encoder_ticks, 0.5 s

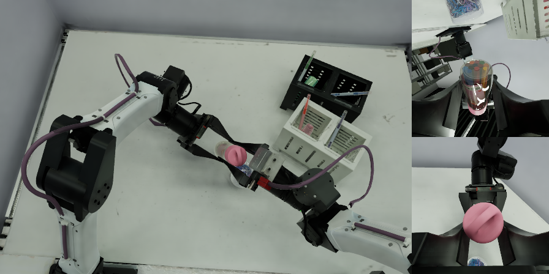R joints 43 88 27 65 -18 -17, 281 12 190, 48 87 6, 82 -48 30, 40. L joints -21 120 88 -59 60 -70, 300 19 151, -31 -82 -49, 82 -49 29, 46. Camera 20 51 845, 41 2 -91, 6 -100 1
2535,3047,2350,2782,1844,1849,40,1812,3416,3053,1379,2733,1253,46

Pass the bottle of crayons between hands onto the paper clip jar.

2535,3048,2349,2785,1849,1855,0,1819,3416,3060,1331,2728,1275,71
